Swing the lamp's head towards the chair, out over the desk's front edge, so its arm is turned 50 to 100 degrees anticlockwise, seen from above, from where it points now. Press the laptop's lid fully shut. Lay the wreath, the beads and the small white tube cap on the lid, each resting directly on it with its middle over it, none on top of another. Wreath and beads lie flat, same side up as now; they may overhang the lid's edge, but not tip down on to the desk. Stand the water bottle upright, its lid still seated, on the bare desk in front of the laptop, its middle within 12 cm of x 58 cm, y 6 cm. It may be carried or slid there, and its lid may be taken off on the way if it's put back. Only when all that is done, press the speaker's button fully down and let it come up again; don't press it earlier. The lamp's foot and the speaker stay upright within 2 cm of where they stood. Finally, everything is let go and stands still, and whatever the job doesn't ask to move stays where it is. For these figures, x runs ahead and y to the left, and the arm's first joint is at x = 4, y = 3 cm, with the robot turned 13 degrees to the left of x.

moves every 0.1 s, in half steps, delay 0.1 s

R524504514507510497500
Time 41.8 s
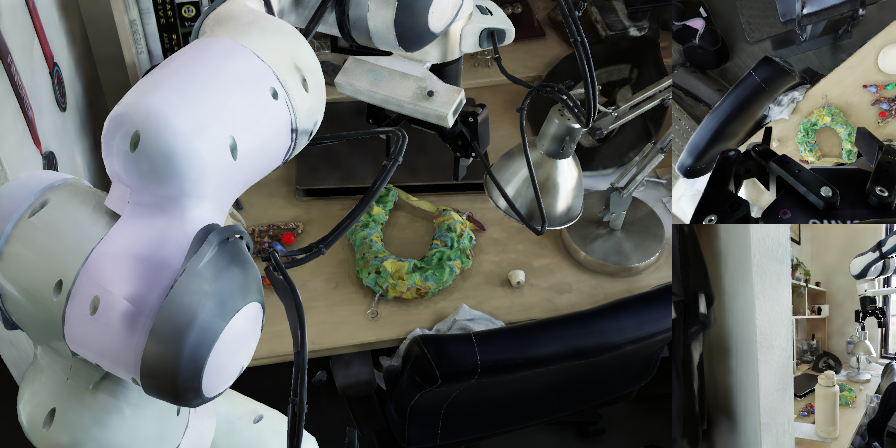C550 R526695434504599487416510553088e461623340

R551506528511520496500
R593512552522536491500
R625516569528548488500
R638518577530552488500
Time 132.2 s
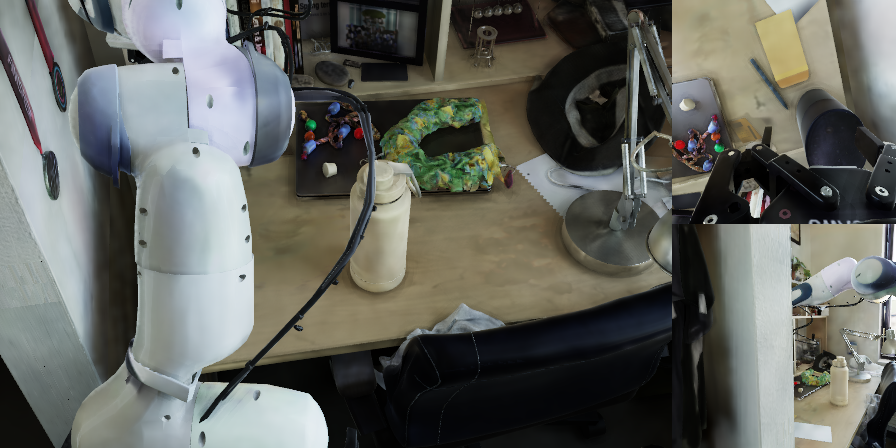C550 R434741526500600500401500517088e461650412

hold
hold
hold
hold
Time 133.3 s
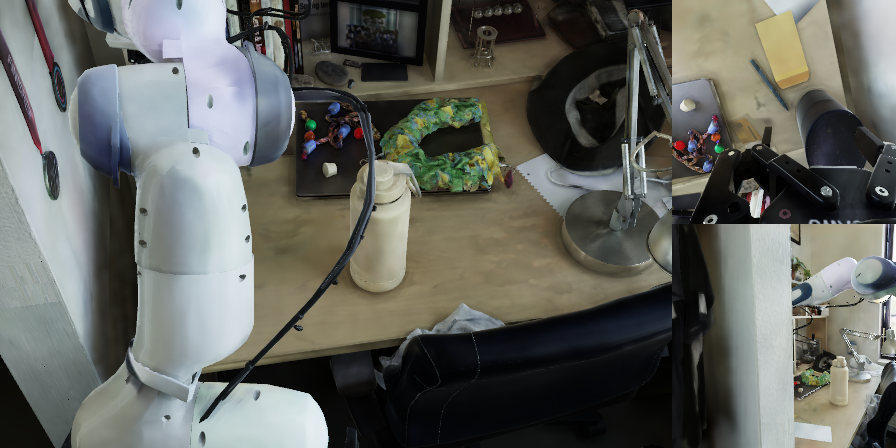C550 R434741526500600500401500517088e461650412

done
